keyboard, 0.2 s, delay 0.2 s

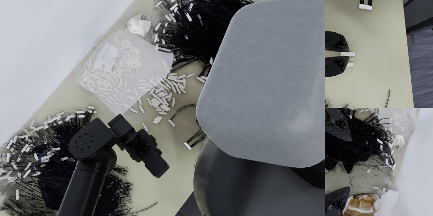R 256 693 515, -54 83 16, 29 0 96, 92. L -24 924 -14, 29 91 -30, -73 0 -69, 6. Camera 937, 0 99 17, 100 0 0

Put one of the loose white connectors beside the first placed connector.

L> r5 z15
